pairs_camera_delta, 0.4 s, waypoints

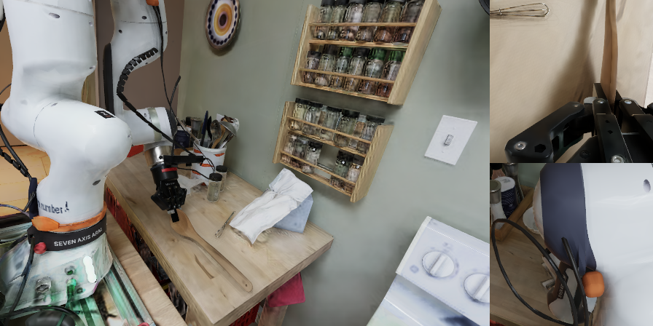R -208 166 728, 30 95 -12, -45 2 -89, 8. Camera 495, 18 -92 -36

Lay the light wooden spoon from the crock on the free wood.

position x=+5 y=+6 z=+0 rotation rx=-0.3 ry=+1.3 rz=+0.0 grip=+28
